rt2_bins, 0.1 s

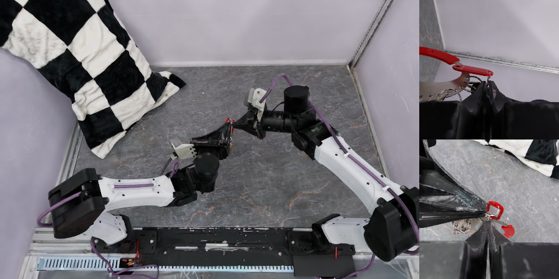R 286 -43 252, 26 93 -27, 96 -24 12, 1. L 277 -11 251, 99 -13 -7, 9 15 98, 2. Camera -164 9 963, 49 3 -87, 1 -100 -3

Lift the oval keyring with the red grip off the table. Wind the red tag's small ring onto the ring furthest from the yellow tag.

0 128 128 128 128 128 128 255 128 128 128 128 128 128 255
